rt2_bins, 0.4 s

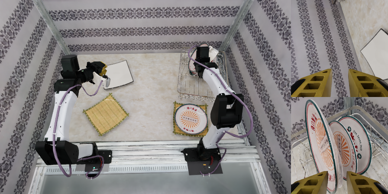R 495 -354 206, 69 -41 -60, -60 -78 -15, 22. L 366 207 327, 69 -58 -43, -34 27 -90, 18. Camera -160 5 952, 49 0 -87, -2 -100 -1

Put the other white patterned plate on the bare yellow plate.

0 128 128 127 128 128 128 202 128 128 128 128 128 128 204
